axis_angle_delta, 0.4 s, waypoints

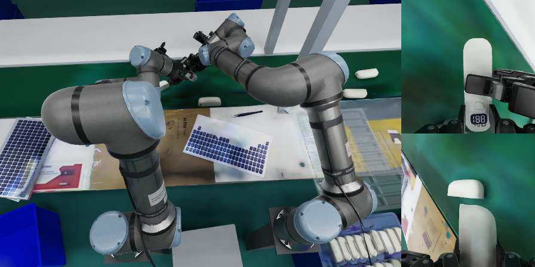R 698 68 97, -31 71 -64, 37 -53 -77, 39. L 659 63 123, 37 -52 -77, 44 -62 64, 30. Camera -82 36 949, 47 -1 -88, -5 -100 -1

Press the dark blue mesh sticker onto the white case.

right position: -0.1 0.2 0.0; rotation: 0.36 0.48 0.80 0.1; gripper: 0.0
left position: -0.7 0.8 1.2; gripper: 3.0
